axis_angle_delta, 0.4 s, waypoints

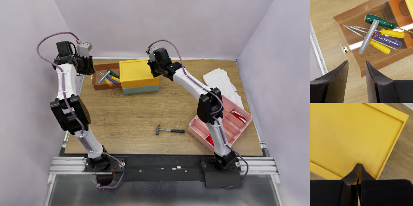R 513 58 164, 65 46 -61, 58 -82 0, 0. L 475 401 218, 68 -23 -69, -29 -96 2, 27. Camera -156 50 961, 49 -1 -87, 0 -100 1

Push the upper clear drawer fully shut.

right position: -0.9 -0.6 -1.2; rotation: -0.59 0.81 0.00 3.3
left gripper: 2.7
